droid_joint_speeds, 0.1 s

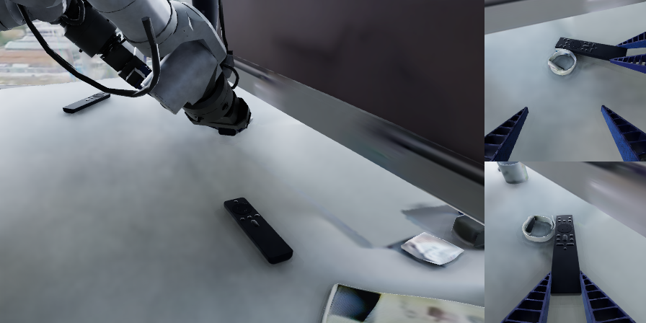R joints -74 -23 103 -44 -33 -9 -31, 560 26 35, 54 63 -56, 76 -65 -1, 38. L joints -10 21 -11 -110 15 59 83, 468 174 82, 71 -20 -67, -27 -96 0, 103. Camera 214 -710 348, 41 80 -43, 89 -45 1

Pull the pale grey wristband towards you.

[0.03, -0.62, -0.31, -0.81, 0.07, 0.32, -0.21, 1.00, -0.63, 0.01, 0.02, 0.80, 0.32, -0.11, 0.16, 0.00]
